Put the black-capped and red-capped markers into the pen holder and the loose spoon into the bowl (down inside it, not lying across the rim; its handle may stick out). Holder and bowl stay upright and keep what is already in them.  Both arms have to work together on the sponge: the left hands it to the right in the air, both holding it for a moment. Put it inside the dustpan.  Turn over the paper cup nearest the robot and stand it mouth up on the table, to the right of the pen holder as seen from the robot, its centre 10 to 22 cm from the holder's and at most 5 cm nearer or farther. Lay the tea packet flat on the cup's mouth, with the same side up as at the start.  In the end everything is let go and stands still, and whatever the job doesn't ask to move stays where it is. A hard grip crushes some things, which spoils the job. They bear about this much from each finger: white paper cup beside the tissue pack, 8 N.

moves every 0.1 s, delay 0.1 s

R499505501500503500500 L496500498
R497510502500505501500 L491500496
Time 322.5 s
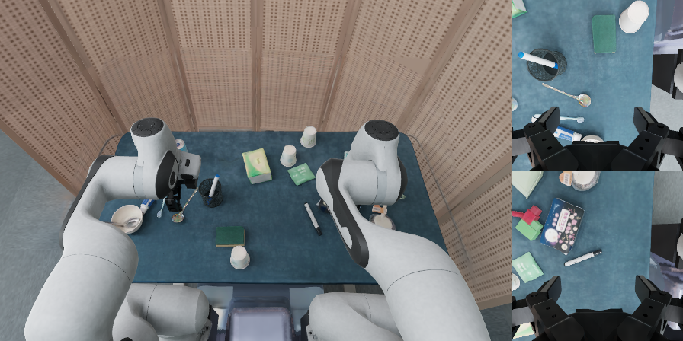C559 R567710353501600503495503400085e562628232 L442713356501600500496500400085e437628237

R489514508501513502460 L478500489
R480518513502520504460 L464500482
R479539514503528505460 L448500472
R482558511503534506467 L439501465
R489574507503538507476 L434502460
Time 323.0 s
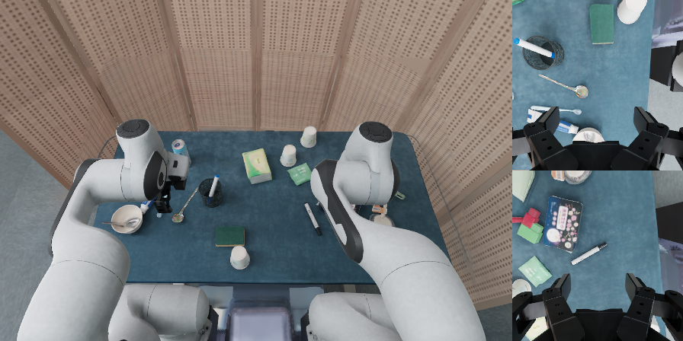C559 R562716357498600506472506404054e561626236 L430712352501600500497500400085e438630233

R494582503502540507486 L434503458
R498584501503540507495 L435504457501502501500
R499583501503540507500 L436504458
R499582500503541507500 L437504459
R500582500502541507500 L437504460
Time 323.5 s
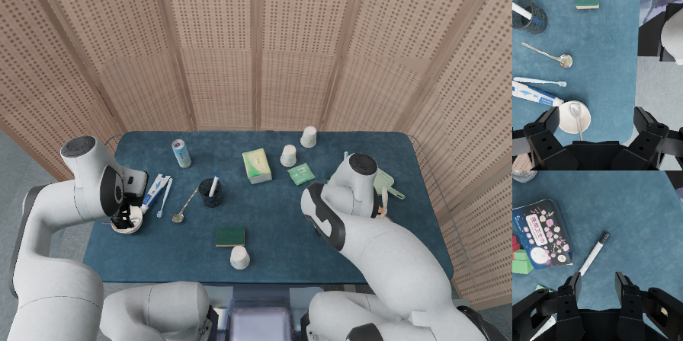C559 R560744358493599513429505429040e559622251 L403712340500600501497501400085e441635226

R500582500502540506500 L438504460
R500583500502539506500 L438503461
R499571500500529504500 L443501466
R500559499499519502500e493512594 L448500470
R503543501498509499500 L461500478
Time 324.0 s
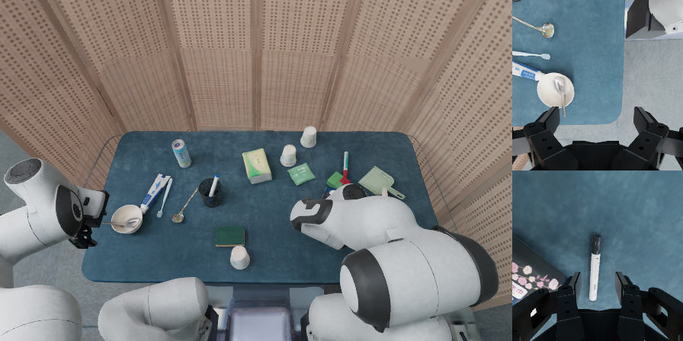C559 R558769357492598520406499465040e560620277 L381713327500600503497503400085e443636224

R504528506499504499500 L471501485
R504517508 L482502491497502500500
R503510507 L489502495497502500500
R502506504 L493502496
R502504502 L495502496
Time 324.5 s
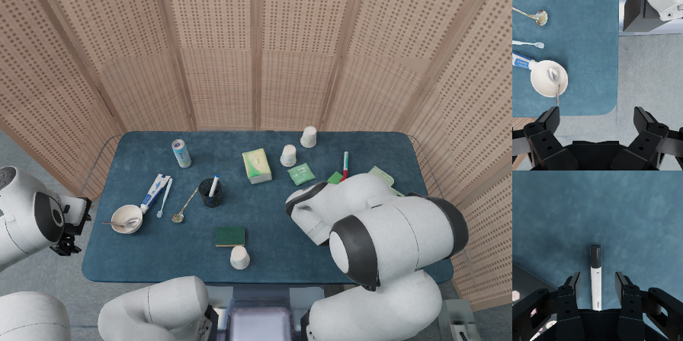C559 R559775358492598519405498469040e559622291 L375712324500600503497503400085e443636224

R502504501 L495502496
R502503501 L495502496
R501503501 L496502496
R500503500 L497501497
R500502500 L499500498
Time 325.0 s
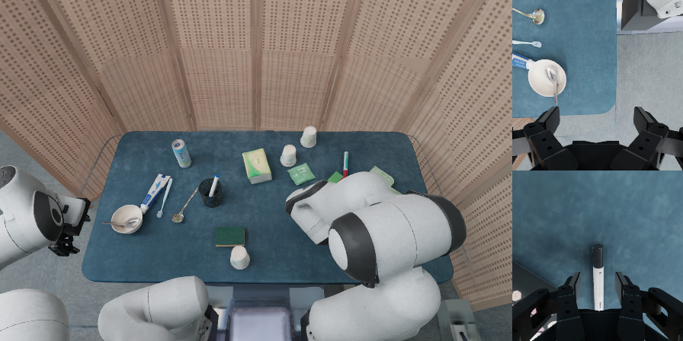C559 R560775358493598519405499469040e558623292 L374713324500600501495501400085e443635225

hold
hold
hold
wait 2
R500502499
R500504498500499500500
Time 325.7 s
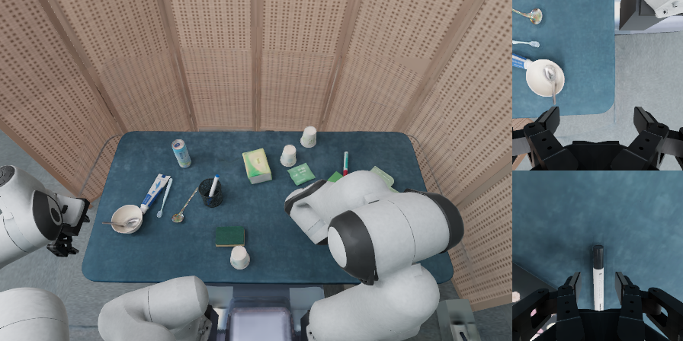C559 R559776358493598519405500469040e558623294 L374713323500600501495501400085e443635226

R501510498
R501515499500498500500
R502518500
R502520503
R503517505
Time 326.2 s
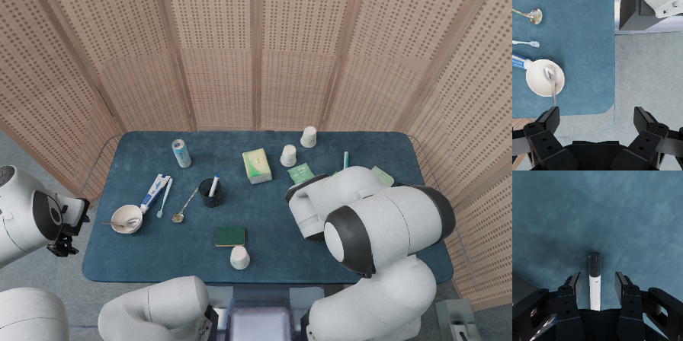C559 R559780356493598520406500467040e557625299 L374713323500600501495501400085e443635226

R503513506
R503508507
R503504506
R503501505501500500460
R503500504501500500460
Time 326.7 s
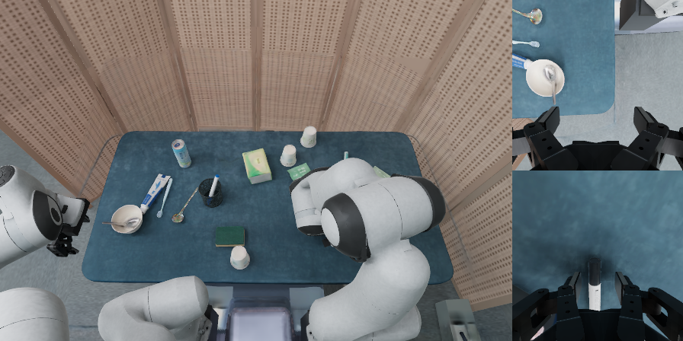C559 R559783357493598519406500467037e557627304 L374713323500600501495501400085e443635226

R503500504501500500463
R503500504500501500472
R503500503500501500481
R502501502500500500486
R500501501500500500486
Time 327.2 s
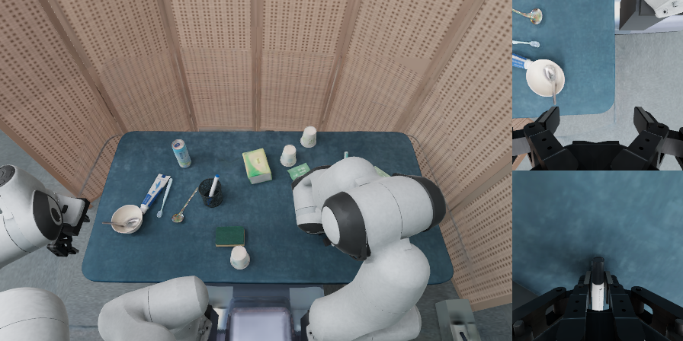C559 R560783358493598520405500468014e558627304 L374713323500600501495501400085e443635226

R499500500500499500486
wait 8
R500497499
R500493499
R499482498
R499471496499501499490
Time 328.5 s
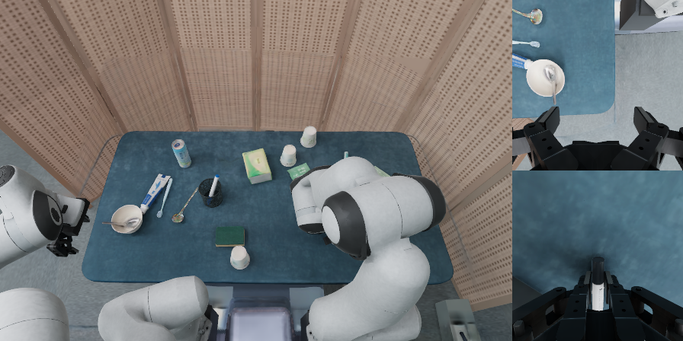C559 R560783359493598519406501465014e558627303 L374713323500600501495501400085e443635226

R492452494498493491490
R490454493499494492490e511474418
R483439492497487485490e499474397
R472428490495480477490e485478386
R463418490493473468490e474483380
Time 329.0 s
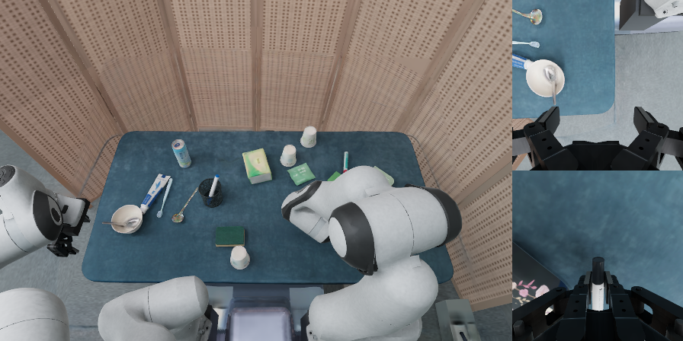C559 R555774365493598519410502457014e558623292 L374713323500600501495501400085e443635226

R458411491493468459490e465488385
R460407495494465450490e462494397
R462408503497464445490e463498421
R462411515500465446490e470501450
R457422524502469454490
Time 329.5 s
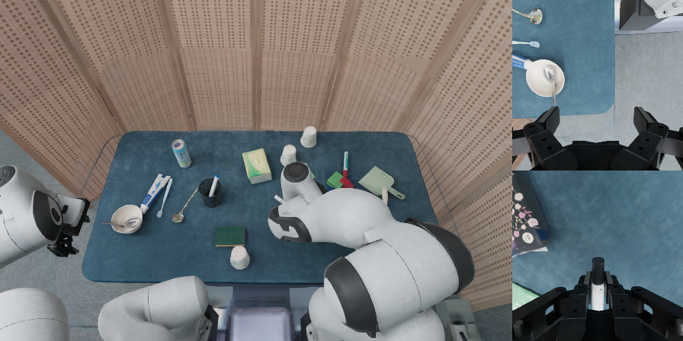C559 R533752365526596513445526421014e553620275 L374713323500600501495501400085e443635226

R453440526500473463490
R451458527496476468490
R446469529494477470490
R440478531492477472490
R434484532492477473490
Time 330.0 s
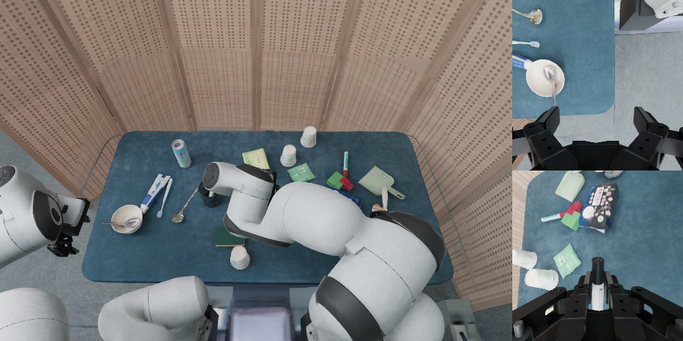C559 R513731374559574532498541409014e548623282 L374713323500600501495501400085e443635226

R431490531491477473490
R429494529490477472490
R428497528490476471490
R429497528491476470490
R430497527492475469490
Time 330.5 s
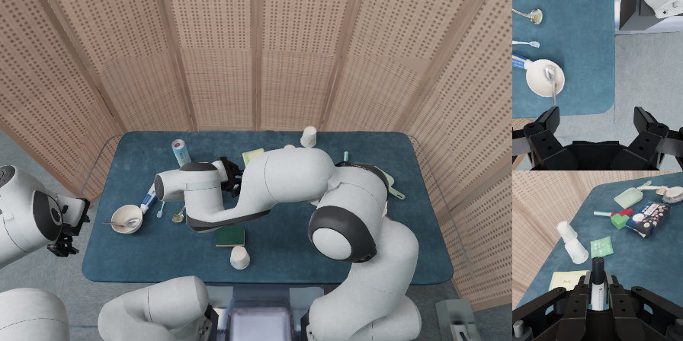C559 R483726386566554553547524415014e540636311 L374713323500600501495501400085e443635226

R431494527493475468490
R442498522494480472490
R454501517496485477490
R474504511498493484490
R489504507499498490490
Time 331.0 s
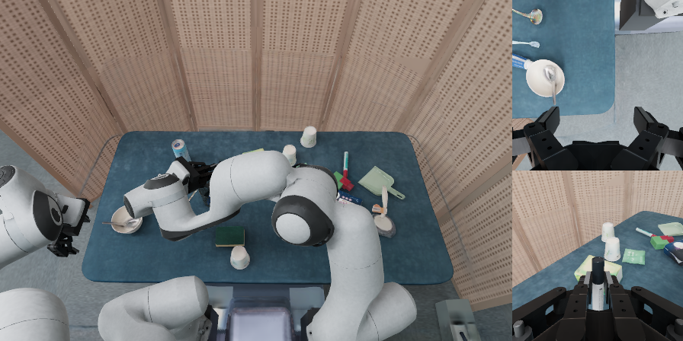C559 R463727392562541566572504430014e527648319 L374713323500600501495501400085e443635226

R499499504500501493490
R503494503501502495490
R504490502502502496490
R503489501502502496490
R503490500502502496490
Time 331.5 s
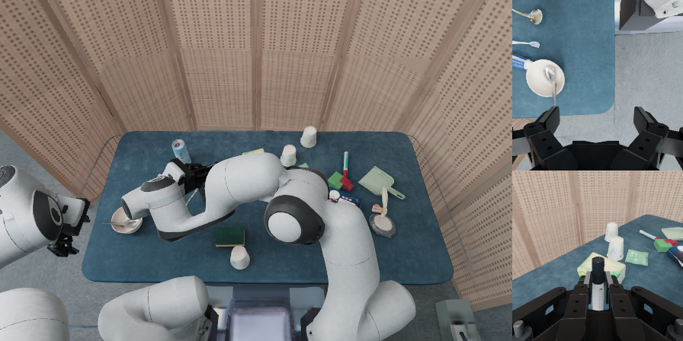C559 R462730393563541566572501431014e524652321 L374713323500600501495501400085e443635226

R504490500502502496490
R503492499502501497490
R502495500
R501497500
R501498501
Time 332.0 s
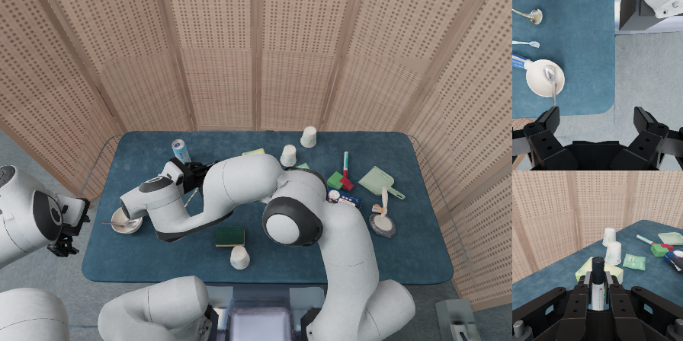C559 R463728393565537566571500430014e523652320 L374713323500600501495501400085e443635226

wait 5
R500502499
R500505499
R499513498
R498521497
R496533496
R495542495
R494548495
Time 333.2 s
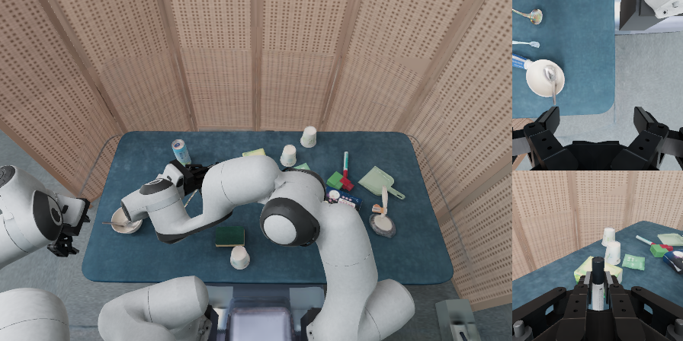C559 R463732392566536566571498430014e521654321 L374713323500600501495501400085e443635226

R492550495
R492558492498501504490
R493564492498502504490
R493551496499502504490
R492537499499501504490
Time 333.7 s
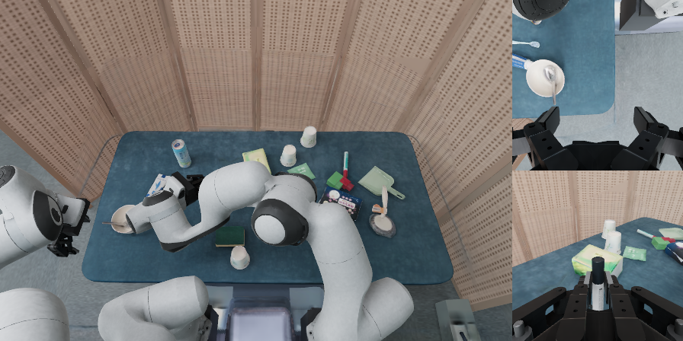C559 R462747390566534566571497430014e517661323 L374713323500600501495501400085e443635226

R492524501500501505490
R493516501500501505490
R494512502500500505490
R494510502500500504490
R495510501500500504522
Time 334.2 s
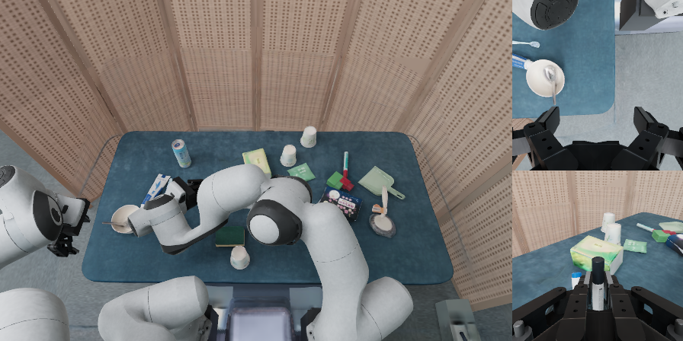C559 R461750390567535566571498430014e516664324 L374713323500600501495501400085e443635226

R495510501500500504522
R495510501500500504522
R496509501500500503514
R497507501500500502505
R499504500
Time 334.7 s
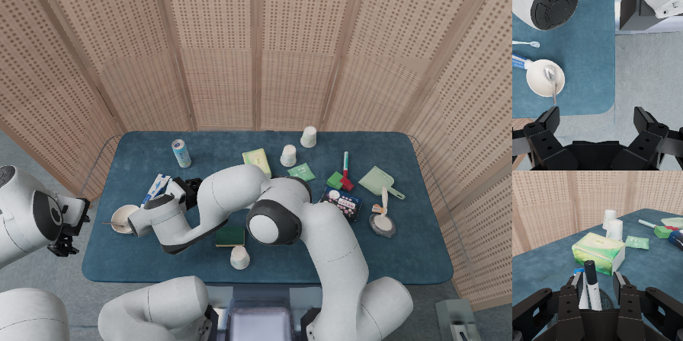C559 R460752390566537566571500430036e515665324 L374713323500600501495501400085e443635226

hold
hold
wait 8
R498496498
R496494496
R490487489
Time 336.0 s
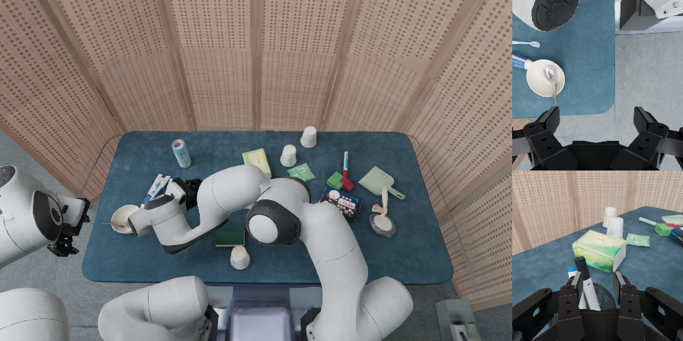C559 R460753390565537566571500430036e515665324 L374713323500600501495501400085e443635226

R485480483
R500476484495498501500
R518475486491496503500
R548482497485494504500
R571491507482491506500
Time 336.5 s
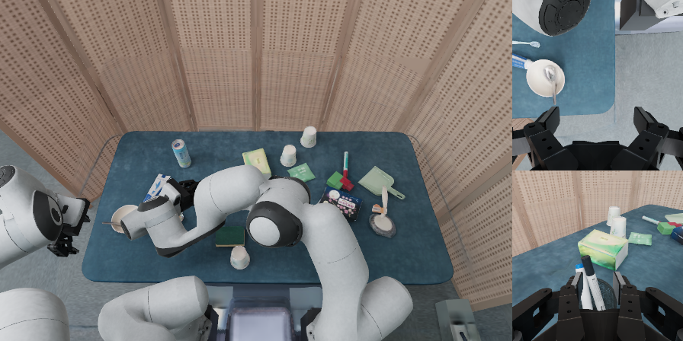C559 R457748387561543567574501433036e520659322 L374713323500600501495501400085e443635226

R588498513480489507500
R596502513480488507500
R596503508480487507500
R594503504480487506500
R590503502480487506500
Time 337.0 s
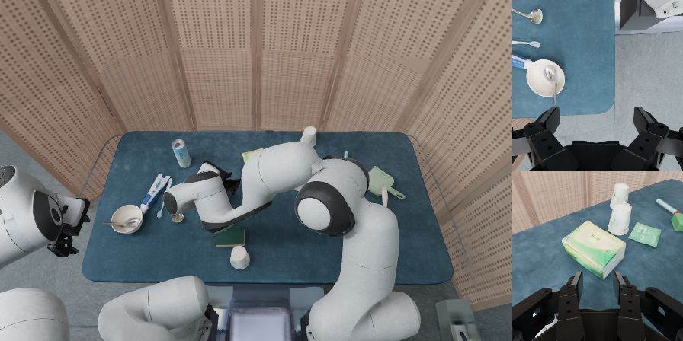C559 R485750398544566561583496444036e546641321 L374713323500600501495501400085e443635226

R587503503481487506500e545456447
R585504504481488506500e535465451
R583504505481488506500
R581505507482488507500
R579506509482488508500
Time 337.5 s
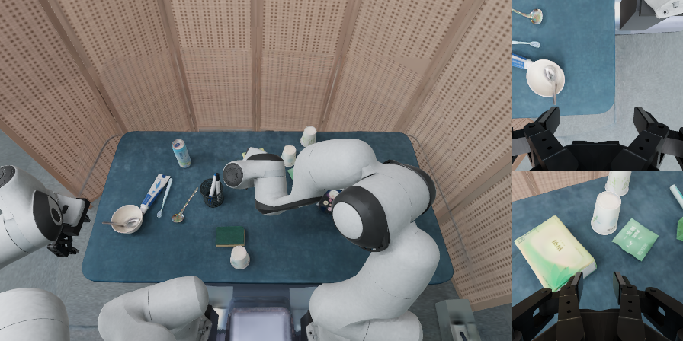C559 R518754404525585547592494461036e565630310 L374713323500600501495501400085e443635226

R577508511481488508500
R575510512481488508500
R572512513481488509500
R569515514481488510500
R565518516484490510500
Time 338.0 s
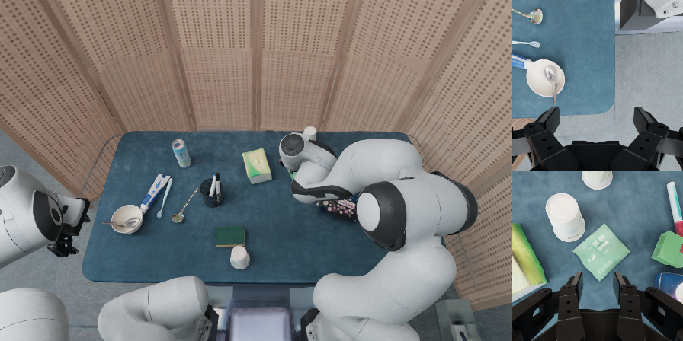C559 R549757410513595529597494475036e579631307 L374713323500600501495501400085e443635226

R561518521487491510500e549523516
R559519524491494508500e544524517
R560520525494496506500
R561522524496498504500
R563524524496498503500
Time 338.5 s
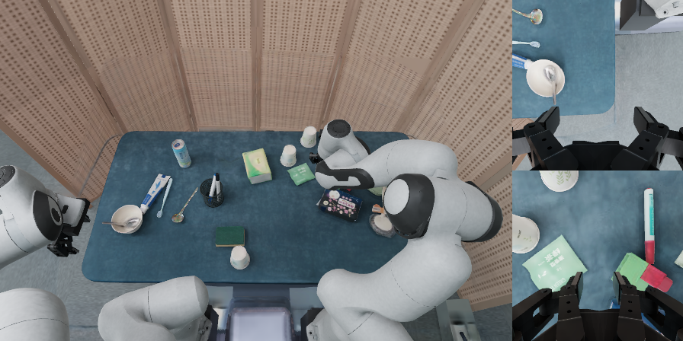C559 R573761417507597523598498480036e592636310 L374713323500600501495501400085e443635226

R565526524497499503500
R566528525497499502500
R551531520497499502500
R535534515497499502500
R516530510497498502500
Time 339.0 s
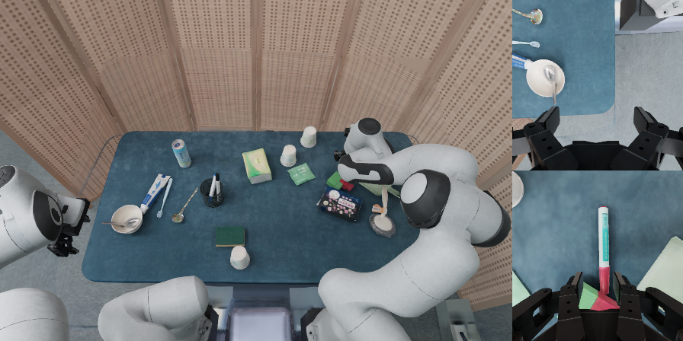C559 R596770424505597522598499480036e602645314 L374713323500600501495501400085e443635226

R504524506498498501500
R499515505e502511510
R498508504
R499504504
R499502503
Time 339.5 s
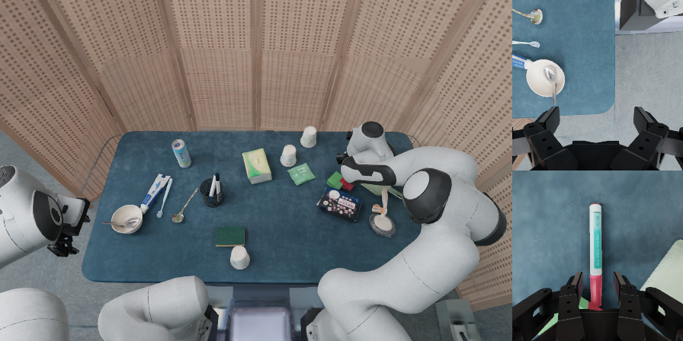C559 R597775425504598521598500481036e605649317 L374713323500600501495501400085e443635226

R500502502
R501502501
R500502501
R499502500
R499502500
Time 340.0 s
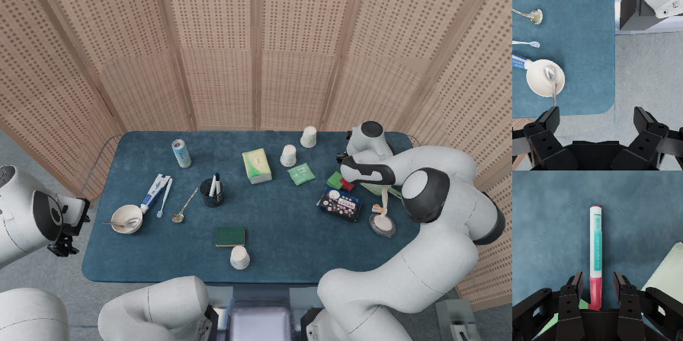C559 R598775425505598521598499482036e605650317 L374713323500600501495501400085e443635226

hold
hold
hold
hold
hold
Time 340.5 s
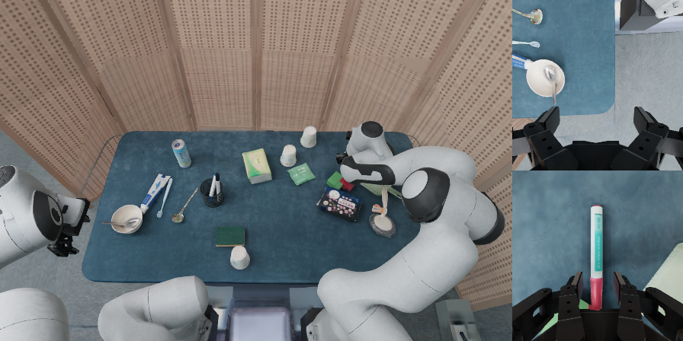C559 R598776425504598521598500482036e605650318 L374713323500600501495501400085e443635226

R499502498
R499504497
R498510495
R497515494
R497517495
R497518497
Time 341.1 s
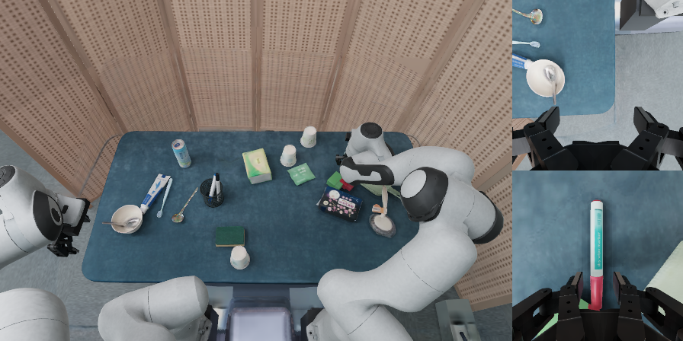C559 R597780424504598519598500482036e605651319 L374713323500600501495501400085e443635226

R498514499
R499510501
R500505502
R501502503
R501500503503502499464
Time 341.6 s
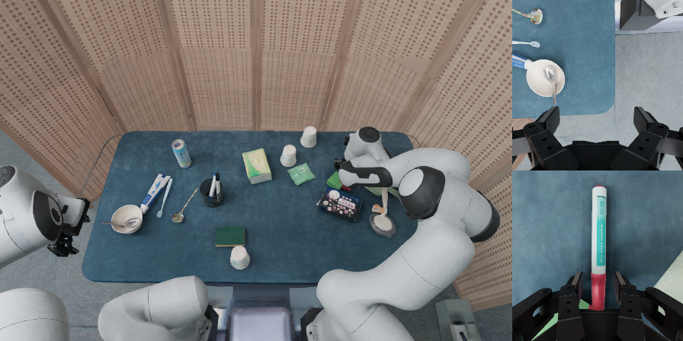C559 R597783423503598518598500483036e605653320 L374713323500600501495501400085e443635226

R501499503503502499464
R500499503502501499467
R500500502502501500476
R500500501501501500484
R500500501501500500484
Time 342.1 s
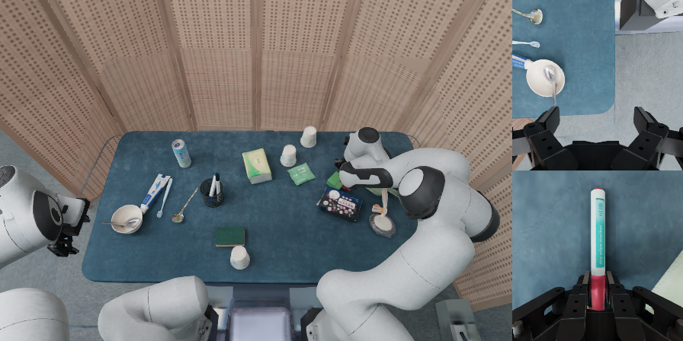C559 R597783424504598520598500481016e605653320 L374713323500600501495501400085e443635226

R500500500500500500484
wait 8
R500496500
R500493501
R499481503500499500490
R497470504499498499490
R482455499496488495490
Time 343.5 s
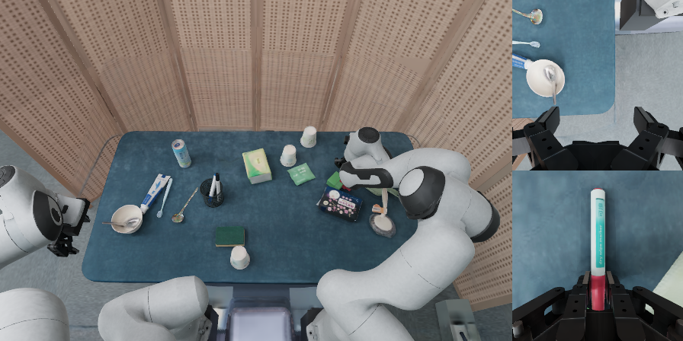C559 R596780426504597522598500483016e604651319 L374713323500600501495501400085e443635226

R469442493493478490490
R455435486490470487490
R448433481489466484490
R445436475488464483490
R446441471488463482490
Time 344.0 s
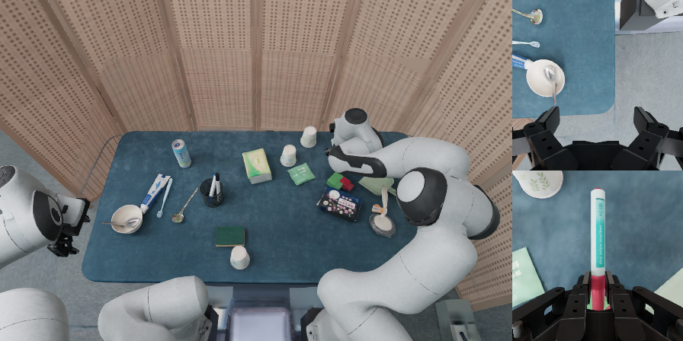C559 R580760428509598518598488515016e598644316 L374713323500600501495501400085e443635226

R446446469488463482490
R446448469488463482490
R445450469488464482490e452470479
R445451469488464481490e452473480
R444452471488464481490
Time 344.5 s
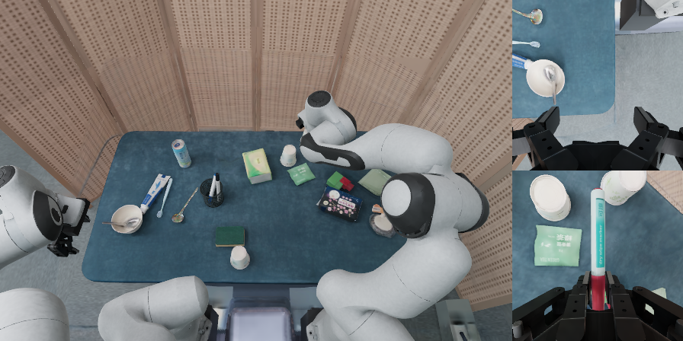C559 R555741422522596514573474563016e584635312 L374713323500600501495501400085e443635226

R443452473488463481490
R442452475488463482490
R441454476488464482490
R441457477490465481490
R440459479491465479490
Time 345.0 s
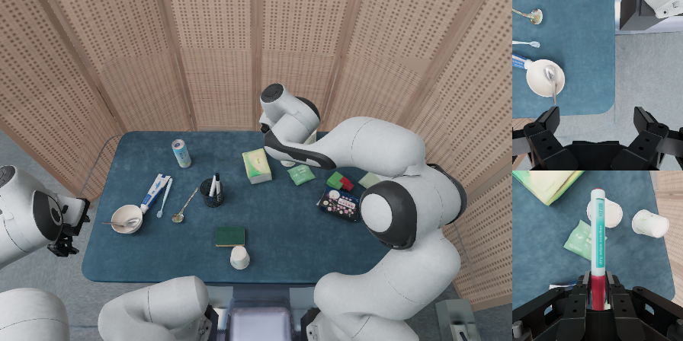C559 R532727416533593516536472589016e573631310 L374713323500600501495501400085e443635226

R439462480495466476490
R438464481498467473490e461499500
R435468481500468472490e460502503
R434471482502469471490
R434477484502470471490
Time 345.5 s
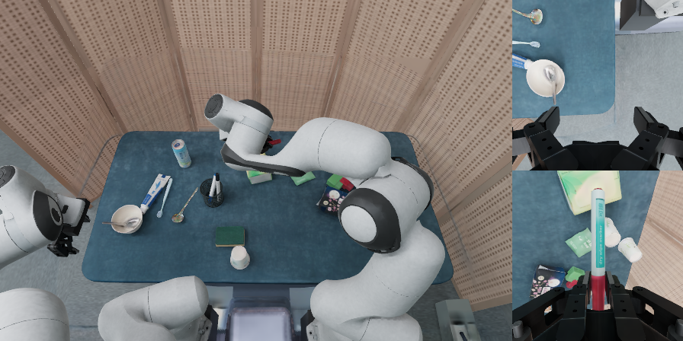C559 R503713409551578536483468593016e558632312 L374713323500600501495501400085e443635226

R433483485502471471490
R432493487502471472490
R430500488502471472490
R431511488502471471490
R432519488502472471490
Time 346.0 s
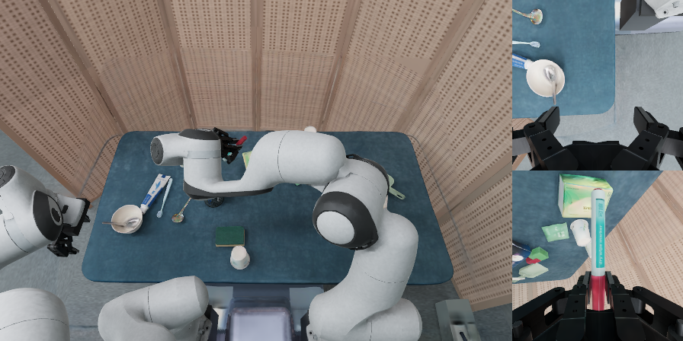C559 R475712404554557562439476575016e544638316 L374713323500600501495501400085e443635226

R437531488502472471490
R441539489503472471490e454531510
R457540492502478475490e462527507
R470536494502484480490
R485522498502491487490
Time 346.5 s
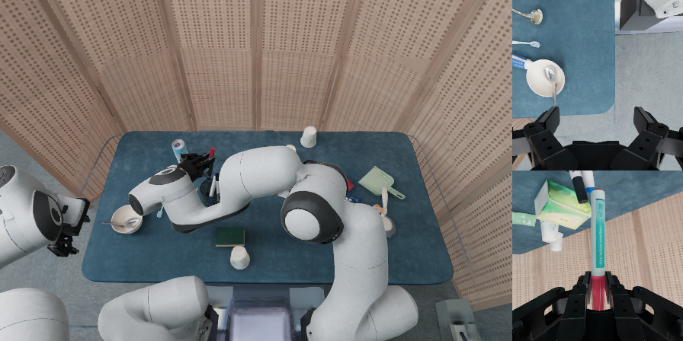C559 R456727400546542578415494553016e532646320 L374713323500600501495501400085e443635226

R494510501501496491490
R500499502501499494490
R501492502501500495490
R501490501501500496490
R500491500501500496490
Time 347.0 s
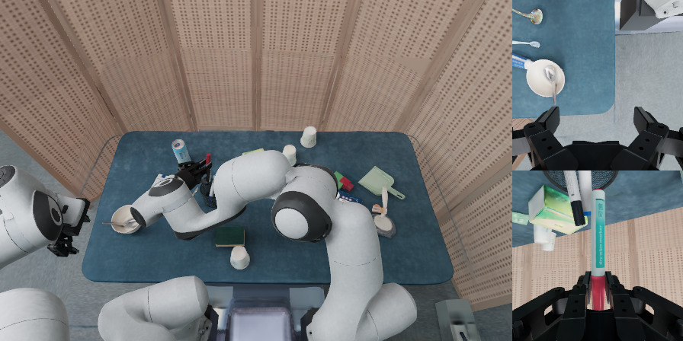C559 R455731400545540580413498549016e528650322 L374713323500600501495501400085e443635226

R500491499501500496490
R501492499501500496490
R501492499502500497490
R501494499
R501496500
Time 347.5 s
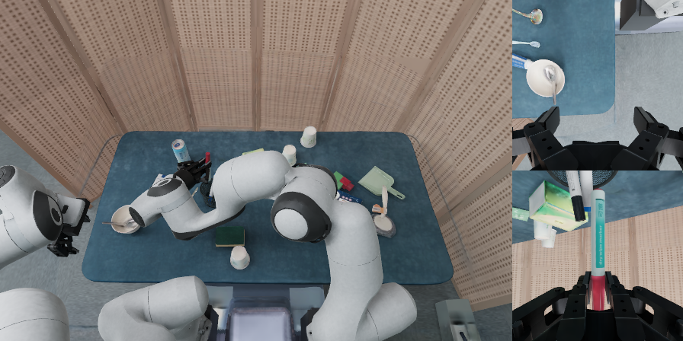C559 R454730400545538581413500549016e528650321 L374713323500600501495501400085e443635226

R501498500
R501498500
R501499500
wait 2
R501502500
R500504499
R499512498
R498520497
R497532495
